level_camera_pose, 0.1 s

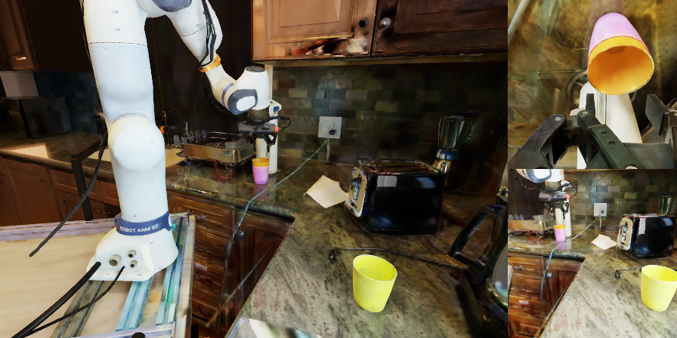R 34 271 1051, 9 91 40, -97 0 23, 54. Camera 422, 0 32 95, 100 0 0
R509568513509591540403500523054

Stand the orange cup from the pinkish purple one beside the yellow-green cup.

R508568512509591540403500523088
